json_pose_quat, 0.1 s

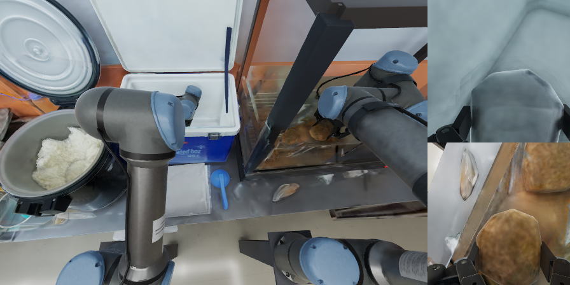R 419 -457 351, -2 6 -100, 88 48 1, 62. L 544 155 65, -41 37 -83, 83 54 -17, 87. Camera 71 -1 942, 47 -5 -88, -5 -100 3
{"right": {"position": [0.419, -0.457, 0.351], "rotation": [0.026, -0.511, -0.859, -0.022], "gripper": 0.062}, "left": {"position": [0.544, 0.155, 0.065], "rotation": [0.283, -0.477, -0.830, -0.062], "gripper": 0.087}}

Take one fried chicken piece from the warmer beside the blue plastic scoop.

{"right": {"position": [0.378, -0.458, 0.357], "rotation": [0.022, -0.544, -0.839, -0.018], "gripper": 0.051}}
